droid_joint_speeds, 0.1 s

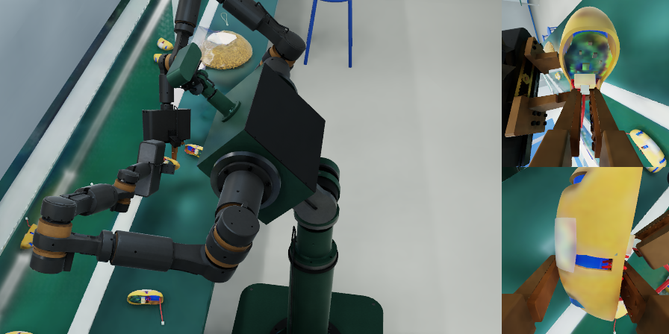R joints 78 79 137 116 131 -20 106, 438 -78 156, -8 49 -87, 65 69 33, 36. L joints -68 71 32 -123 6 5 -10, 446 -39 176, -1 -86 -51, 9 50 -86, 5. Base. Camera -48 1417 1331, 13 -78 -61, -99 -16 0

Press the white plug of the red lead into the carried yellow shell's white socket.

[0.00, 0.00, 0.01, 0.00, -0.01, 0.01, 0.01, 0.60, 0.00, 0.00, 0.00, 0.00, 0.00, -0.03, 0.00, 0.72, 0.000, 0.000, 0.00]
